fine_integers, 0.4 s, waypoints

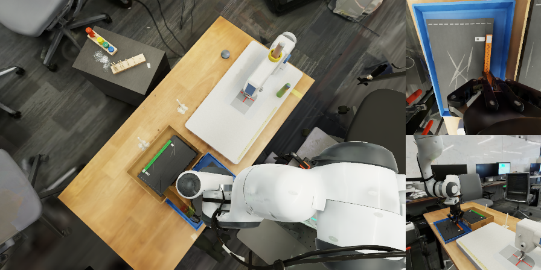R 463 273 29, -2 1 -100, 100 -4 -2, 12. Camera 454 226 1007, 12 -14 -98, -76 -65 0
46285,27329,2902,-22541,-21637,89,1201

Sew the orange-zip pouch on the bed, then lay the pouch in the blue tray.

47507,27220,2801,-22337,-22049,54,0
